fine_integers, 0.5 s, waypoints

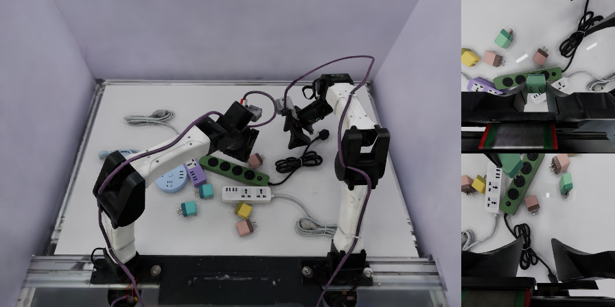R 407 -185 114, -11 70 -70, 99 12 -3, 64. L 333 -30 130, 45 -36 -82, -49 -86 11, 41. Camera -162 -4 934, 52 1 -85, 1 -100 -1
40694,-18528,11354,-16371,-18270,-6440,6412,33274,-3012,13014,26949,-6643,7996,4119

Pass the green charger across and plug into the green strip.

40701,-18748,11524,-16333,-18328,-6342,6424,33053,-2033,10574,29560,-5571,5922,0
